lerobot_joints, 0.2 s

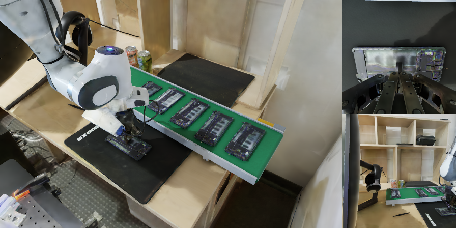R joints 3 20 -3 -144 4 164 -5, 457 -11 23, -1 0 -100, -2 -100 0, 0. Camera 102 -468 646, 60 44 -67, 59 -81 -1
{"j1.pos": 2.7, "j2.pos": 19.9, "j3.pos": -3.4, "j4.pos": -144.1, "j5.pos": 4.4, "j6.pos": 164.1, "j7.pos": -5.2, "grip.pos": 0}

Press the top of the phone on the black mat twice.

{"j1.pos": 2.5, "j2.pos": 20.7, "j3.pos": -3.2, "j4.pos": -144.5, "j5.pos": 4.6, "j6.pos": 165.9, "j7.pos": -5.4, "grip.pos": 0}
